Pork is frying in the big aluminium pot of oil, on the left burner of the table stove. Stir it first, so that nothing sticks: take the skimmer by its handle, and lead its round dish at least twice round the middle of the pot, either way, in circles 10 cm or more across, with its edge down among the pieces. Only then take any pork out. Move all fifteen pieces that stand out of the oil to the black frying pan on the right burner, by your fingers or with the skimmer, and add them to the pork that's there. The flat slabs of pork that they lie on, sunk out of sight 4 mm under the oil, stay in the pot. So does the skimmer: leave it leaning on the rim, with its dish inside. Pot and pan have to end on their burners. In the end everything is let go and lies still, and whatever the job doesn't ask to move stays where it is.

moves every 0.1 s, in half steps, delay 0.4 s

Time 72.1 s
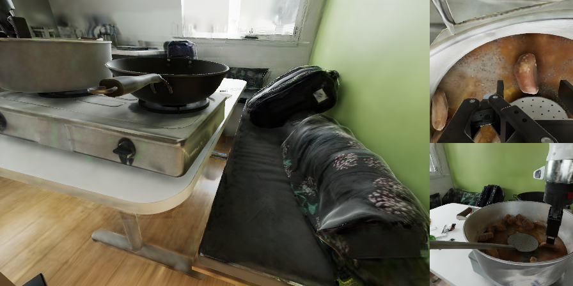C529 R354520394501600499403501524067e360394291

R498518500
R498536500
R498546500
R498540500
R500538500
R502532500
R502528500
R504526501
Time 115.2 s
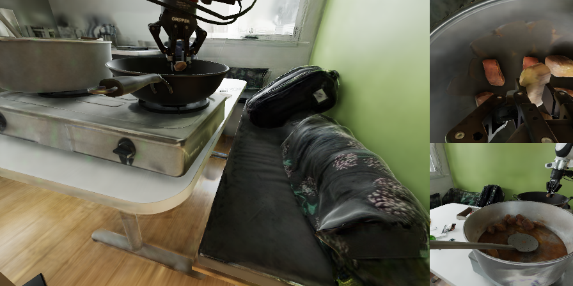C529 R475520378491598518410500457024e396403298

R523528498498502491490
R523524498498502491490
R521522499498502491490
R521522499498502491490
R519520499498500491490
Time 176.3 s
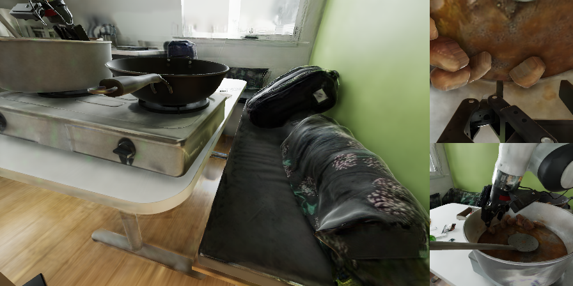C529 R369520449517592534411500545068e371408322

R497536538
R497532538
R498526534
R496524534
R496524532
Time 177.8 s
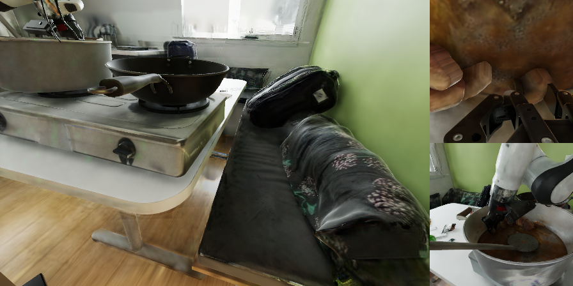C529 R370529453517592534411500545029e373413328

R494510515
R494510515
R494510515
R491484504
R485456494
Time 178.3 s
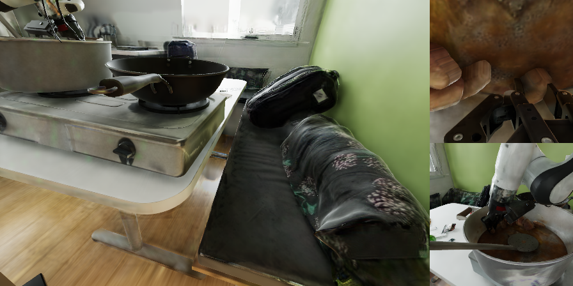C529 R370529453517592534411500545029e373412327

R485412476
R486368459
R508338442498494500490
R517374440494494499490
R536386424492494498490
R550410424490494499490
R566416426489494501490
R578420429489494501490
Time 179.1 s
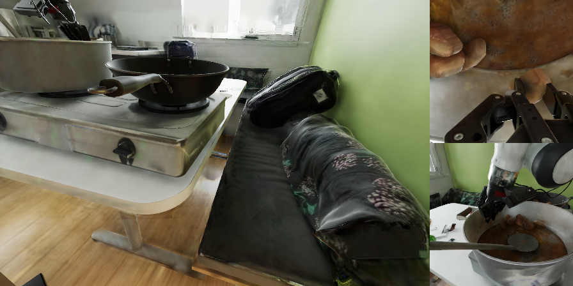C529 R370510452516592536411498545027e371407320

R579424433489494501490
R576428435489492501490
R571430438491492502490
R569440439491492502490
R569448441491492502490
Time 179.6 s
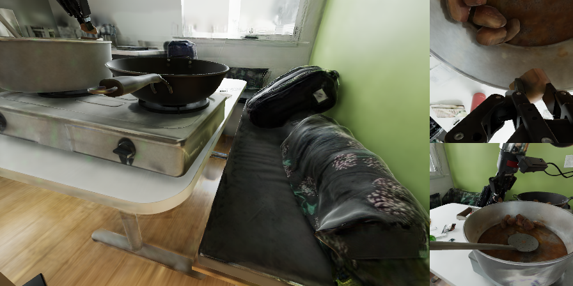C529 R383493444516593534411499545026e370399307

R547466452493494502490
R547476452493494502490
R550484451493494504490
R560494443493492504490
R568500437493492504490
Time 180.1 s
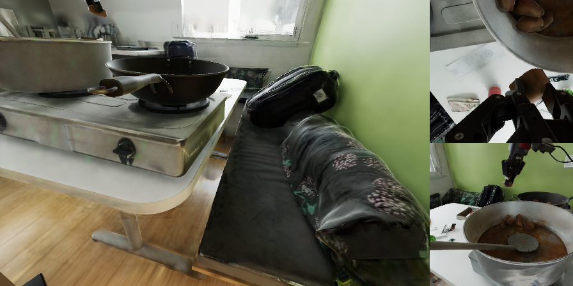C529 R399481436515594531410500543026e369396299

R567514432493494502490
R563522431495494503490
R554534433495492505490
R551540437497492503490
R551544438497492503490
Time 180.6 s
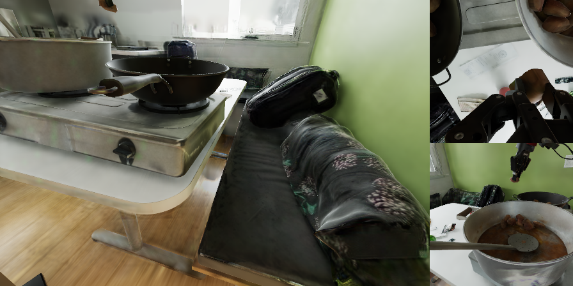C529 R412480429514595529409501542026e370396296

R550548442500494502490
R549548444500494502490
R549548446501494502490
R551548447501492502490
R552550449501492502490
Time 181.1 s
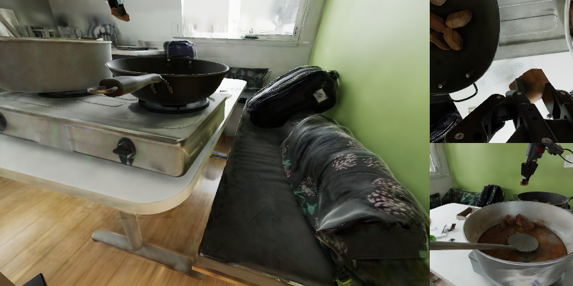C529 R424488419512596525409501540025e371395294

R553552452501494502490
R553552454501494502490
R552554455501494502490
R554554458500492502490
R556556458500492502490
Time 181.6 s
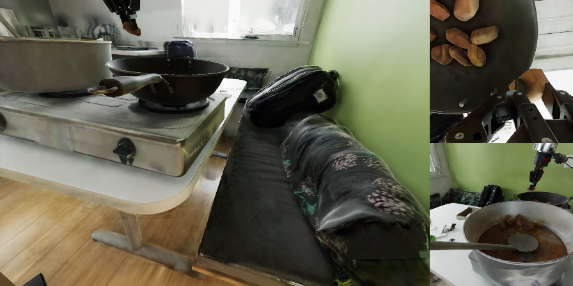C529 R436497409511597523408501539025e373395294

R556556458501494502490
R555558462501494502490
R552562464501494502490
R543566476501494502490
R534564486501494502490
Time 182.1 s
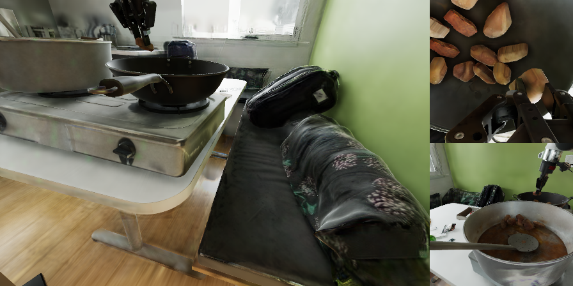C529 R447507400510597521407501537025e377396295

R524560496502494500490
R514540501
R508532508
R506526510
R506524510
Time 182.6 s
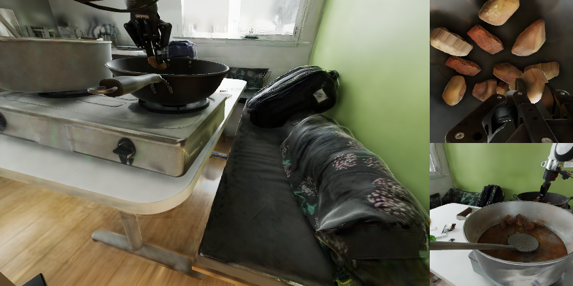C529 R455518394509598520407501536024e383399299

R506524510
R506524510
R505522512
R505520512
R505518512
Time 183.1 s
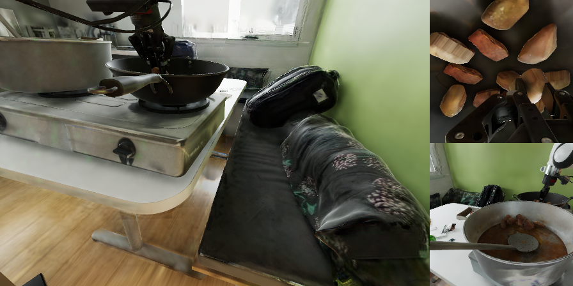C529 R456524394509598520407501536024e386400302

R503510511504496501522
R503504511504496501522
R503500511504498501522
R503500511504498501513
R502500509
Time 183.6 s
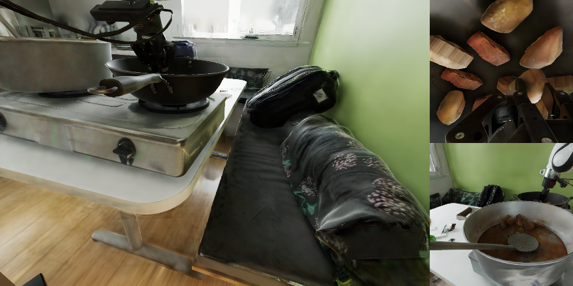C529 R457527394508598520407501536024e387401303

R502502509
R500502506
R501502504
hold
hold
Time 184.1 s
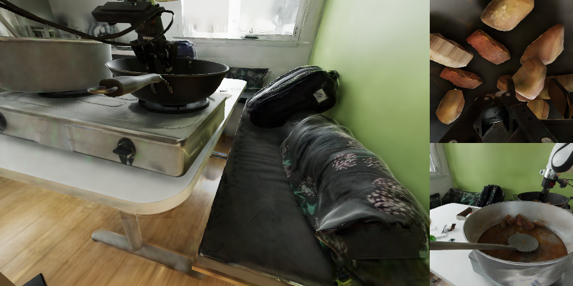C529 R457527395508598521406500535046e388402303

hold
hold
R492454490
R486410482
R460374480499514506500
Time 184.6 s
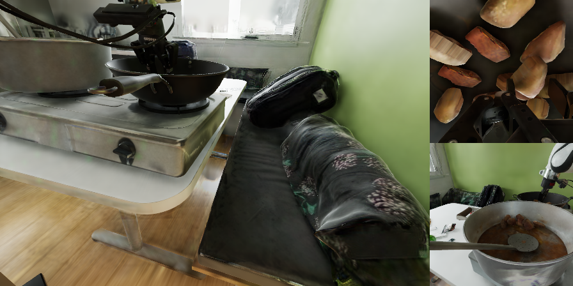C529 R457527396508597521406500535046e388402303

R431352479495530511500
R406366487493538513507
R394390494491540512507
R395422500487538509508
R403446500485538509500
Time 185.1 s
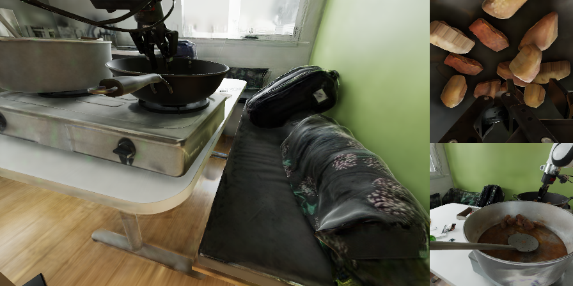C529 R456515396508597522408498539046e383399300

R434470492486528505500
R440472493486528505500
R439468495486530505500
R452470494487526503500
R443464498487528501505
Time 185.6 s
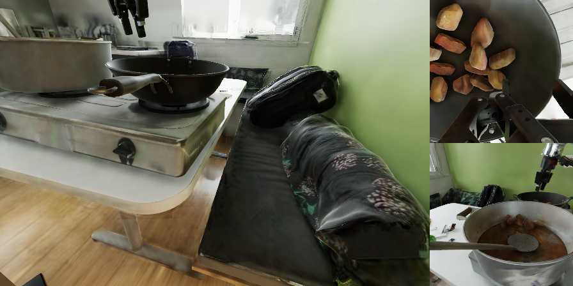C529 R437499401504598519418492557056e373395292

R436458498487530501505
R450466494487526501500
R443464496487526501500
R439462497487530501500
R454470493488524499500
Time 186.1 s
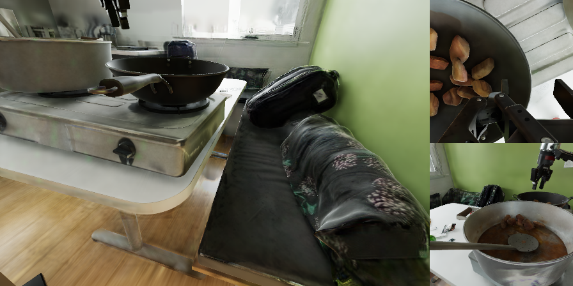C529 R426495404502599516428490569061e370394291

R446476495488526499505
R439480497486530499505
R430492499486534499506
R423502503486534499500
R425520504484536498500
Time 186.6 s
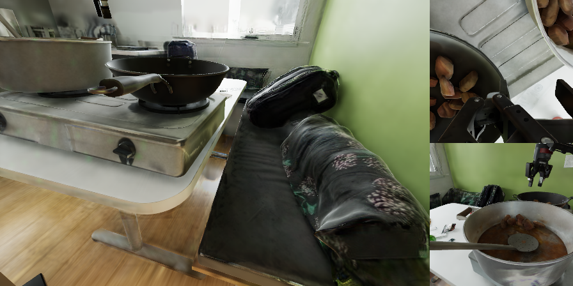C529 R414489408500599514438489578062e368394291

R431536503484536498500
R441552504484536500505
R448562503485536500505
R454568503486536499506
R457570506486536497500
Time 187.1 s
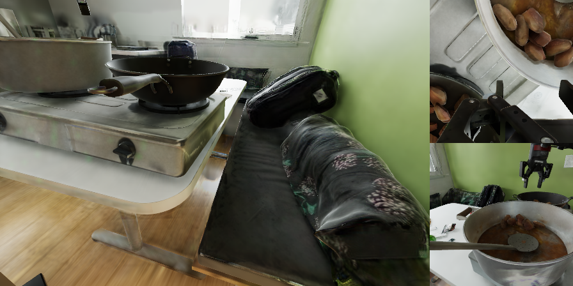C529 R398491411500600509454491588068e367394293

R474550506491526494500
R478548507493524494500
R480542505493524494500
R480540505493524494500
R487530503496518493500
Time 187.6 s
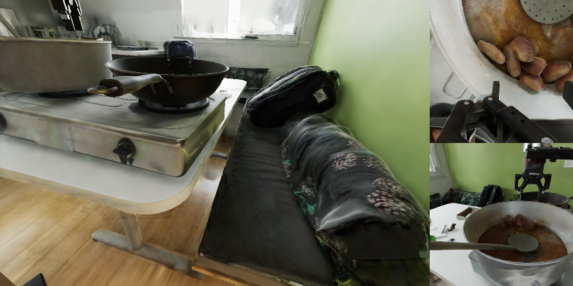C529 R386502413497600503472497596075e369396299

R495528503496512493500
R502526500496510493500
R504526499498508491500
R504526499498506491500
R503524497498506491500
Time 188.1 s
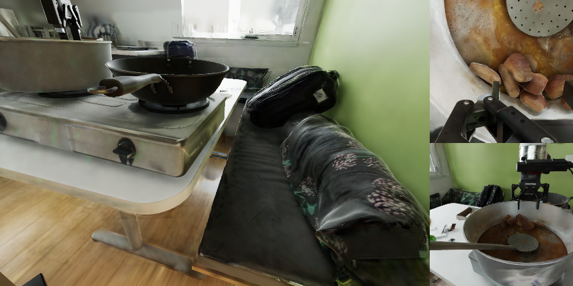C529 R381509414496600501481499598075e370398303

R503524495498506491500
R504524493498506491500
R504522493496506491500
R504518491496506491500
R505512489498504491500
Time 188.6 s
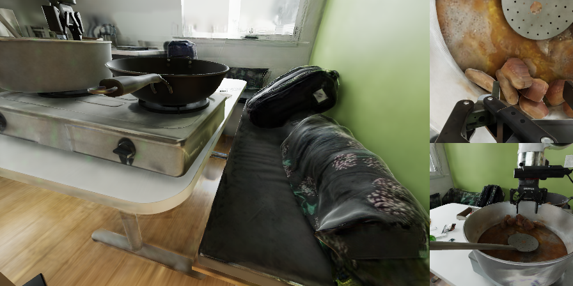C529 R381513415496600500483499599075e371399305

R506506491498504491500
R509504490498504491500
R509504490498504491500
R509504490498504491500
R507504489498504493500
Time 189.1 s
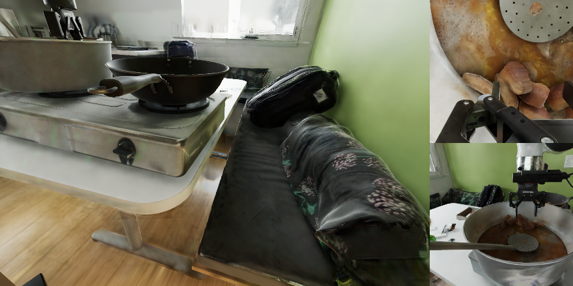C529 R380516416496600500484499599075e372399307

R504504491
R504502491
R506498493
R505496497
R503496497
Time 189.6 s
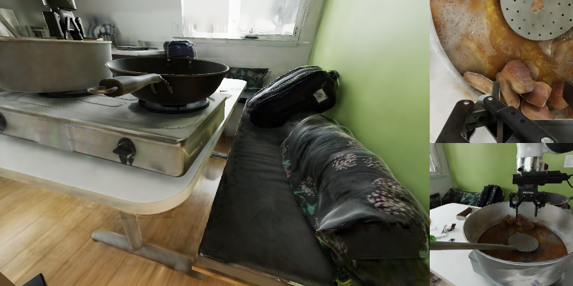C529 R381516415499600499485501599075e372399307

R500496498
R499496498
R499496498
hold
hold
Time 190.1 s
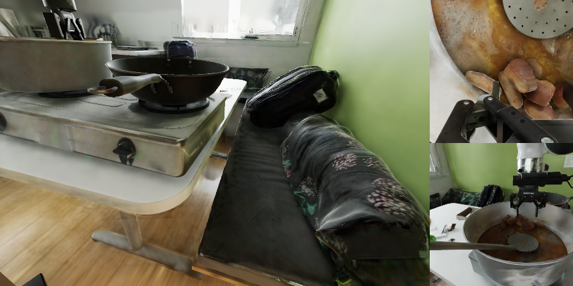C529 R381517414499600499486501599075e372399307

hold
hold
hold
hold
R500504498509510498500
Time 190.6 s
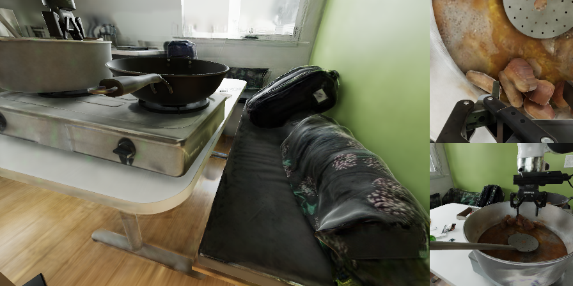C529 R381516414500600499486501599075e371399306

R499508496517522498500
R500512492526532496496
R498512485532540496500
R499512481534542494492
R500510477535544492500
R500508477535544492493
R500508477535544492500
R498504483524532496500
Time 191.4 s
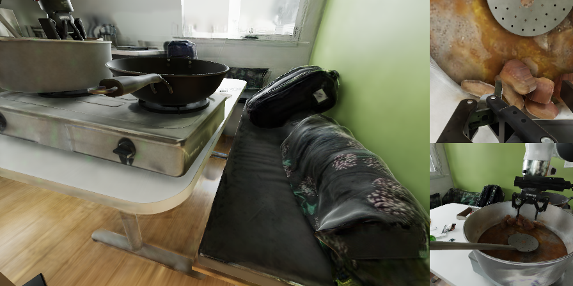C529 R381519415503599514504486599070e369397302

R497502489515518500500
R499496498508510500500
R501494502504504499500
R501494504
R501496504
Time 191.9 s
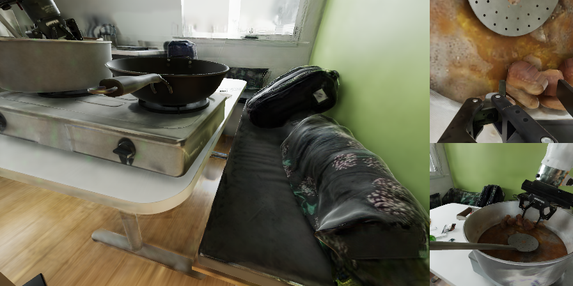C529 R381521411512595529525468591063e366395296

R501498504
hold
hold
R501510504
R502520507
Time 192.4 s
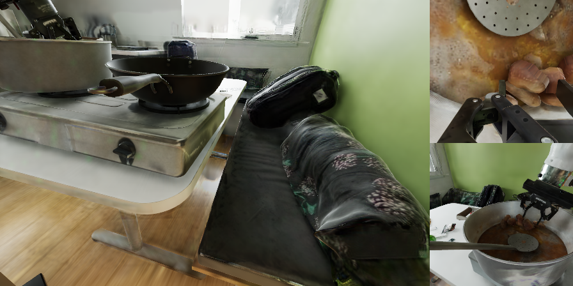C529 R381520411513594531527467590063e366395295

R503530511
R503536513
R502538515
R502536517
R501530519
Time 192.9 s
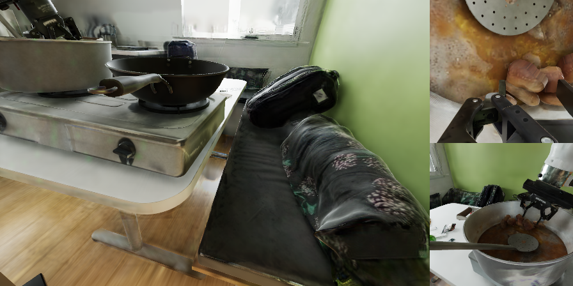C529 R382521412514594531526466590063e366395296

R501522519
R503520521
R503522521
R503518521500500502460
R501516519499500504460
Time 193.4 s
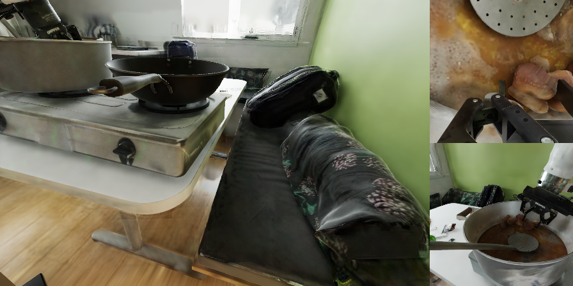C529 R382526412514594531526466590063e368396299

R500514516499500504460
R498518510497500503460
R497520505495500503460
R497522505495500503465
R498526501495500503470
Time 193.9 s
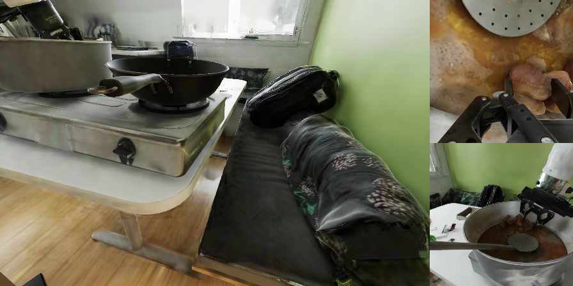C529 R383526414514593533527464590041e369397300

R496528501493500504473
R496530499493500504475
R496532499493500504477
R497532497493500504478
R495532497493500504478
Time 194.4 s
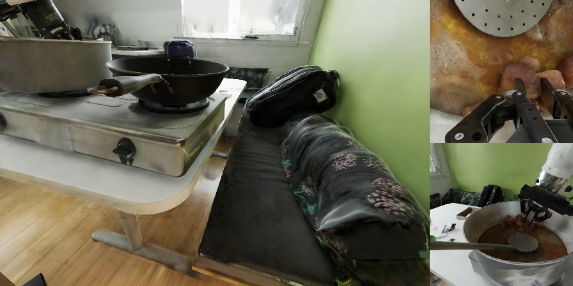C529 R383524415514593534526463589024e369397300

R495532497493500504478
R488516483486500507490
R479498470479500509490
R465502450468500513490
R453508434459498514490
R447518425453498515481
R447522431454498517481
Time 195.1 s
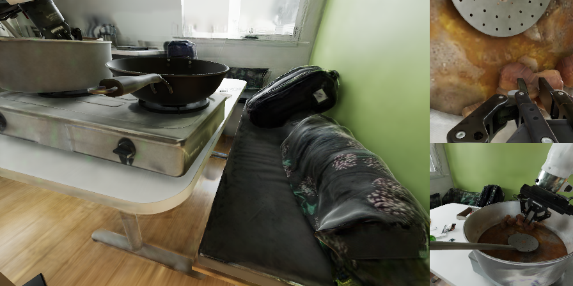C529 R383524415513594533528465589021e368396300

R455522448463496515481
R466520465474496512531
R471518476481496510531
R474518481485496509531
R474514489487496509521
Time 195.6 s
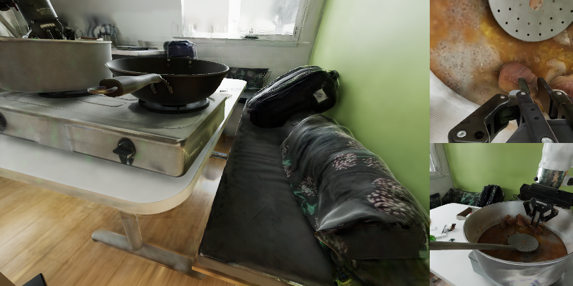C529 R378524405508599513531485594019e366396297

R477512494489496510512
R478508497492496508500
R485504502494496507500
R492500506
R499500506
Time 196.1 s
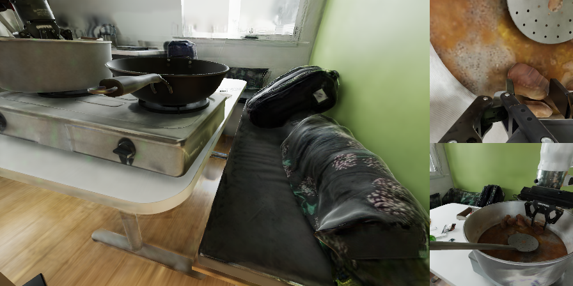C529 R376526402506600507530491595050e366396298

R501500504
hold
hold
R502498499
R503476497500494500505
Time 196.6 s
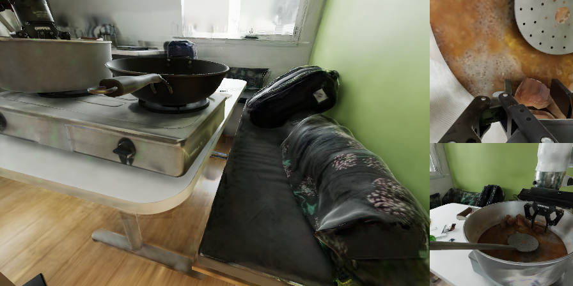C529 R374526402503600505529494596050e366396299

R503454497500488500505
R503454497500472500505
R503460495499460498500
R502474492499452498500
R502484490497448497500
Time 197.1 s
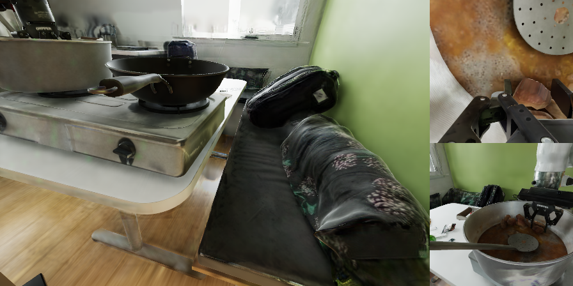C529 R374525402502600504527495596056e366396299

R502488492496446499500
R502488492498446500500
R503488495498446500500
R506488493499446498500
R506488493497446497506
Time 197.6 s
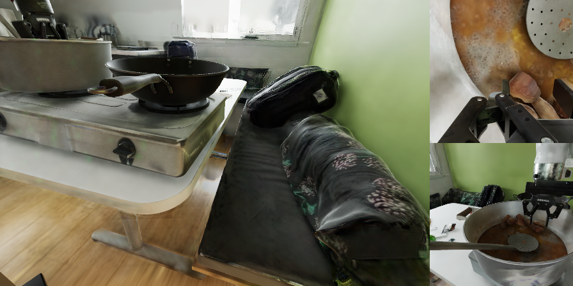C529 R374521402501600503497497600056e365395297

R504488493496446499506
R503488495496446499500
R505488495498444500500
R505490495498444500500
R507490496498446500500
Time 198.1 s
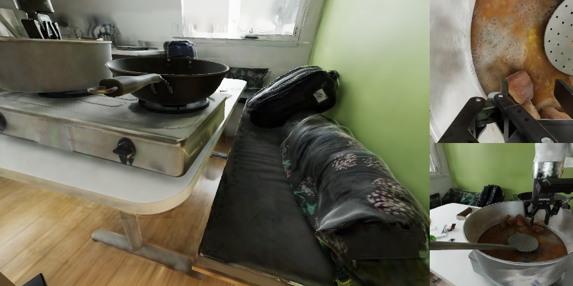C529 R374520402500600501461499592062e365395297

R507492496499462498500
R507494496499480498500
R507494496500492498500
R507496498
R507496498
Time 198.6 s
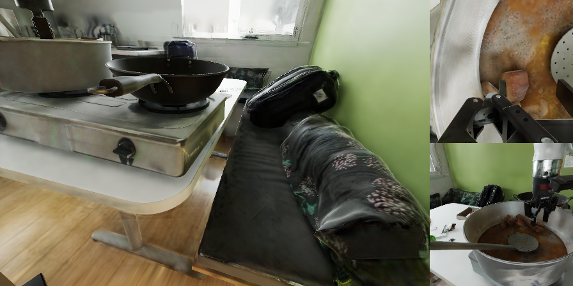C529 R374519402499600499432500573062e365395297

R507496498
R507496498
R507496498
R505496497
R503496497
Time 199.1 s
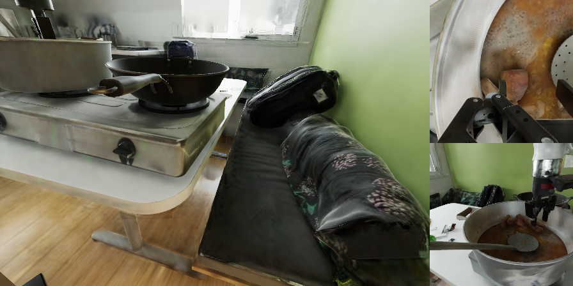C529 R374519402499600499430500571062e365395297

hold
hold
R497502495
R497502495
R499504496
hold
